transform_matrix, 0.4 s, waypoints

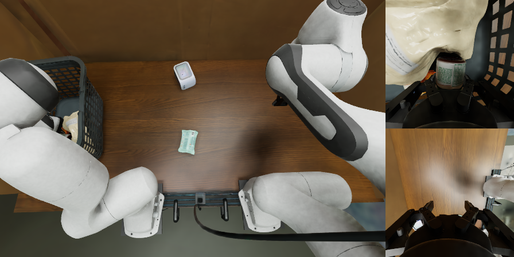R 335 -260 332, 2 0 -100, -100 2 -2, 85. L 269 655 60, -11 5 -99, -99 3 11, 65. Camera 7 38 907, 33 -1 -94, -4 -100 0
right matrix: -0.015 -1.000 0.025 0.335 -1.000 0.015 -0.002 -0.260 0.002 -0.025 -1.000 0.332; gripper: 0.085
left matrix: -0.032 -0.994 -0.106 0.269 -0.998 0.027 0.050 0.655 -0.047 0.108 -0.993 0.060; gripper: 0.065

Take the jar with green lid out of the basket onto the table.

left matrix: -0.033 -0.994 -0.106 0.272 -0.998 0.028 0.052 0.654 -0.048 0.107 -0.993 0.069; gripper: 0.050
